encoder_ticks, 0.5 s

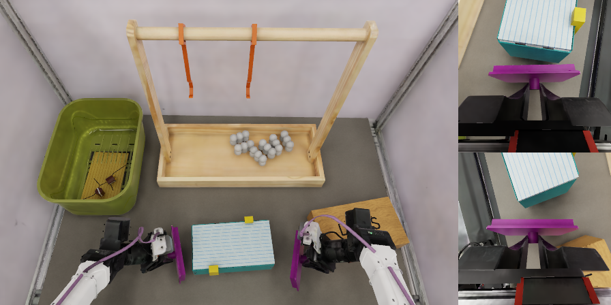R joints -6 75 47 -60 -47 -78, 208 -226 102, 9 73 -68, 96 -24 -14, 22. L joints -6 73 30 -20 52 56, 224 168 65, 19 -81 -56, -97 -25 2, 22. Camera 4 -2 1050, 50 0 -86, 1 -100 1
1980,2901,2584,1367,1515,1161,22,1983,2873,2387,1820,2636,2687,22

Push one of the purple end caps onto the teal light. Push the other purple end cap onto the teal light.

1984,3032,2593,1468,1391,1022,0,1982,2855,2374,1875,2695,2679,0
